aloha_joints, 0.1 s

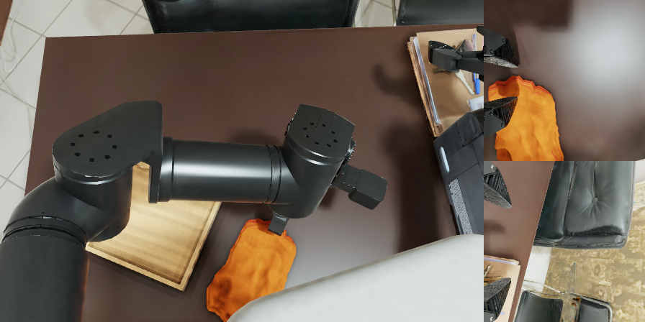R joints -22 -8 -12 -111 34 66 61, 595 -327 196, 77 24 -59, 30 -96 0, 92. L joints -72 7 -103 -91 1 62 -81, 307 -15 22, -30 16 -94, -84 42 34, 41. Camera 146 64 831, 33 -1 -94, -4 -100 0
[-1.250, 0.120, -1.805, -1.581, 0.016, 1.075, -1.416, 0.44, -0.387, -0.146, -0.210, -1.933, 0.591, 1.154, 1.072, 1.00]

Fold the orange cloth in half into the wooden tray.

[-1.226, 0.121, -1.796, -1.565, -0.001, 1.066, -1.423, 0.44, -0.387, -0.146, -0.210, -1.933, 0.591, 1.154, 1.072, 1.00]
